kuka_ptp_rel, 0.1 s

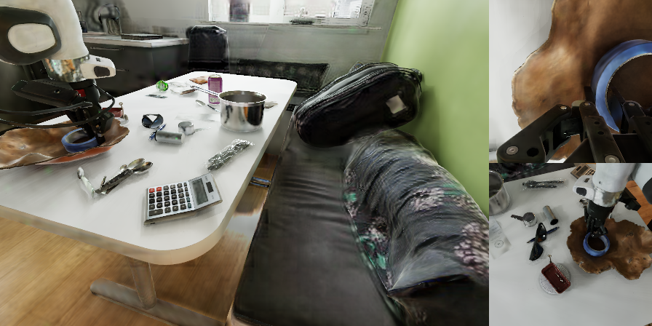R joints 0 24 18 -143 -2 175 -8, 462 179 37, 9 14 -99, -42 90 9, 21. Camera 266 -499 319, 67 54 -50, 65 -76 4

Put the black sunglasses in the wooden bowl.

GRIP(21.7)
